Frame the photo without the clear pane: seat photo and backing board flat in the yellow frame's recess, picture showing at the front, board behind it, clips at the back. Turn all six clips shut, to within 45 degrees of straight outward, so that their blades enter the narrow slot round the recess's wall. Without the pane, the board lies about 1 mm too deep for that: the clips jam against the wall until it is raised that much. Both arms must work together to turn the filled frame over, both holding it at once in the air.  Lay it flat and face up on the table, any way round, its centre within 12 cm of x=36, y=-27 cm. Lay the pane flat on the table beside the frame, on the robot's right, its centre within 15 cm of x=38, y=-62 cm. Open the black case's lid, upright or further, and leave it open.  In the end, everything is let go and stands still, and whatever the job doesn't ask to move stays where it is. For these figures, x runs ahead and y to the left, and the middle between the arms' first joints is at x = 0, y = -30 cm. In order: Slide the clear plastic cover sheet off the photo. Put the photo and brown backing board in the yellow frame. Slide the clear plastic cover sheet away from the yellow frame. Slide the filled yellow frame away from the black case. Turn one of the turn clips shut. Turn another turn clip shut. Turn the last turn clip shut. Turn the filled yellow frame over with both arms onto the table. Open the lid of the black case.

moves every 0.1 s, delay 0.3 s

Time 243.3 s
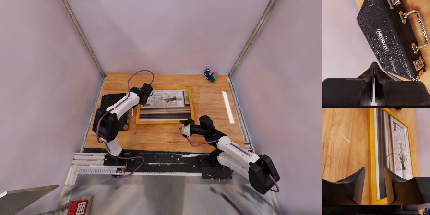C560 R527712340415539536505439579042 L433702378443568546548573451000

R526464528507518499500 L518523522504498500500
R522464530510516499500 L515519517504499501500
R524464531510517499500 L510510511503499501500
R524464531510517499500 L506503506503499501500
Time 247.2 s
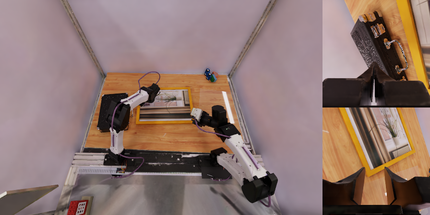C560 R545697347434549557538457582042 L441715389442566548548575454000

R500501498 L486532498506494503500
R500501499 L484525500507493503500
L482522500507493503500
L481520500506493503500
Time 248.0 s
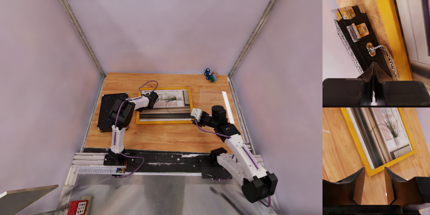C560 R545697347433549556538458582042 L436731385436563545547578458000

L484507496503497501500
L483505496502498501500
L484502497502498501500
L488500498
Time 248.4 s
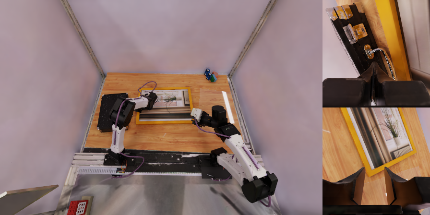C560 R545697347433549556538458582042 L434734386435561545547579460000

L489498498
L489497497
L489497496
L489497496
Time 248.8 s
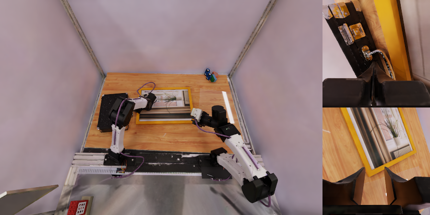C560 R545697347433549556538458582042 L432736385435561544548579461000

L489497496
L489497496
L490496496
L490497496499499503500
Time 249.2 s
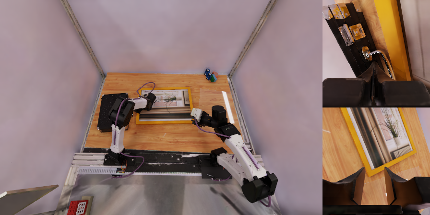C560 R545697347433549556538458582042 L432736386435561545548579462000

L491497496498499503500
L493497497498499503500
L496498497499500503500
L498498497
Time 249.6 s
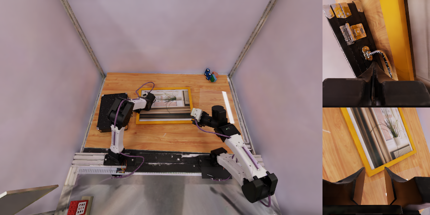C560 R545697347433549556538458582042 L431736386435561546549579464000

L498499497
L498499497
L499499498
L499499498
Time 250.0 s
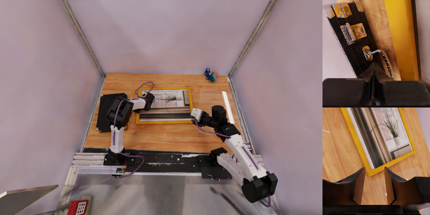C560 R545697347433549556538458582042 L430736386435561546549579464000

hold
hold
L500495499
L500492499
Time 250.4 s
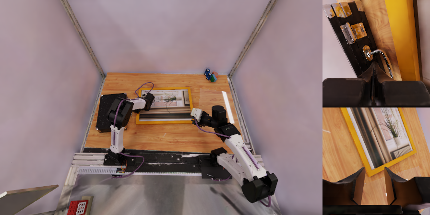C560 R545697347433549556538458582042 L430736385434560545548580464000

L499488499
L498484499
L498480500
L498479501
L499483502
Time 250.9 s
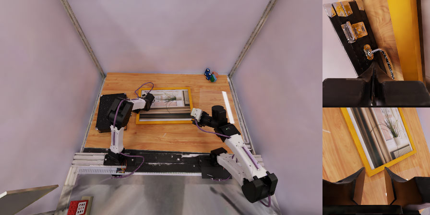C560 R545697347433549556538458582042 L429734385433560545547580463000

L501489504
L503493505
L505496506502500497500
L506496508502500496500
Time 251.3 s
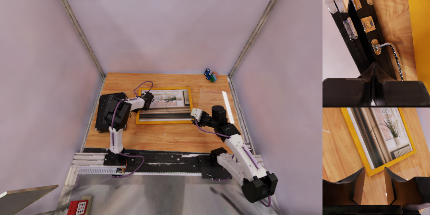C560 R545697347433549556538458582042 L428730383432559544545581462000

L507496508503500496500
L507496509503500496500
L507497509503501496500
L507499508503501496500
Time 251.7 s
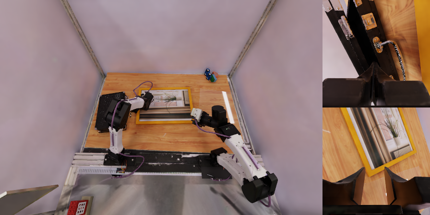C560 R545697347433549556538458582042 L427729383431559543544581461000

L507501506503501496500
L506501505503501496500
L506501505503501497500
L505501504502501497500
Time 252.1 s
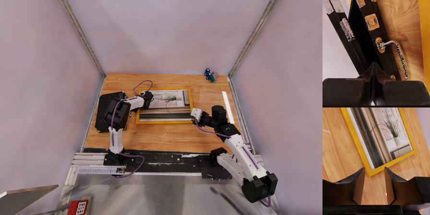C560 R545697347433549556538458582042 L427728383431559543545581461000

L504501503
L503500502
L503499501
L502499500
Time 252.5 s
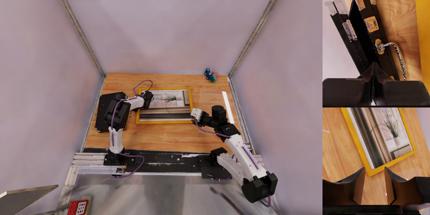C560 R545697347433549556538458582042 L428729384432559544546580462000

hold
hold
hold
L496491499
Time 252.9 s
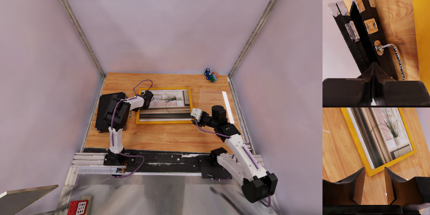C560 R545697347433549556538458582042 L428729385433560544547580463000

L493482499
L486472498
L480465496
L472459494499503503500
L465457492497505506500
L463460490496506507500
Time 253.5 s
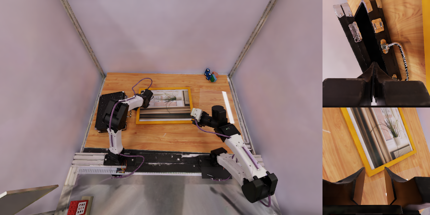C560 R545697347433549556538458582042 L428724386435560547549580465000

L467467491495507507500
L467474493495507506500
L465479494494506505500
L462484495494507503500
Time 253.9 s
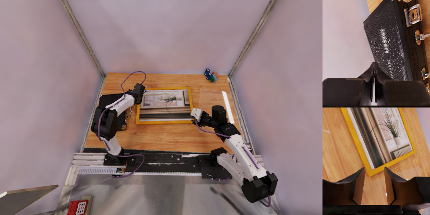C560 R545697347433549556538458582042 L418706385436557551547582467000

L461487497494508501500
L461494499494509500500
L462499501494509499500
L477508505495509499500
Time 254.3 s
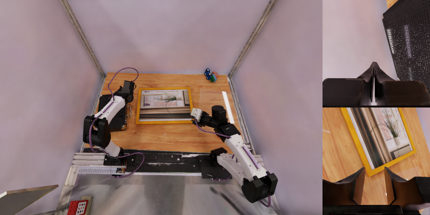C560 R545697347433549556538458582042 L406693382434553553541585467000

L479512507495509498500
L479514508495510498500
L483516508496509497500
L480515506497508497500
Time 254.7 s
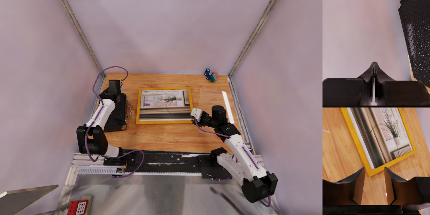C560 R545697347433549556538458582042 L392686380434553553539585465000

L485516507498508497500
L485517508498508497500
L487517508498507497500
L490517509499507497500
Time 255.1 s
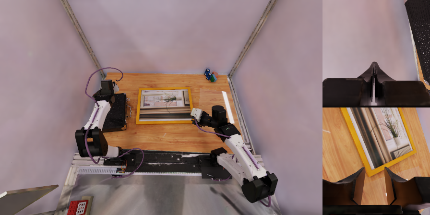C560 R545697347433549556538458582042 L384685379435554554538584462000

L493518509499507497500
L494518508499506497500
L495518508499506497500
L495518508500506497500
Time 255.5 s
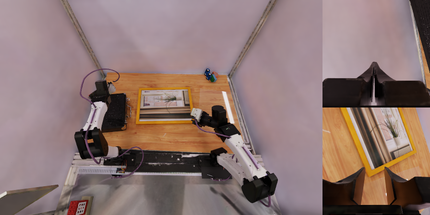C560 R545697347433549556538458582042 L379685379437554555537584460000

L495518508500505497500
L496518507500505497500
L499517508500505497500
L501517509500505497500
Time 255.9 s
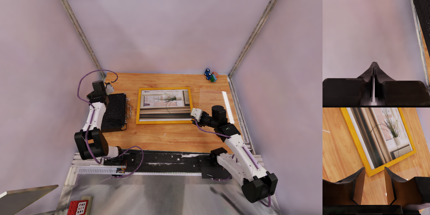C560 R545697347433549556538458582042 L376685379438555556536584459000

L503517508500504497500
L503517508500504497500
L503517507500504497500
L503517507499504497500
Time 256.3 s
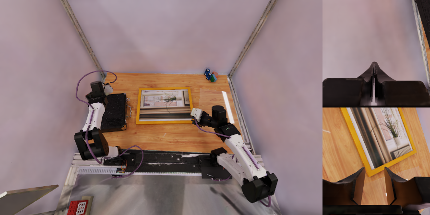C560 R545697347433549556538458582042 L374685379438554557536584459000

L502515506499503497500
L501510506
L500508505
L500508503
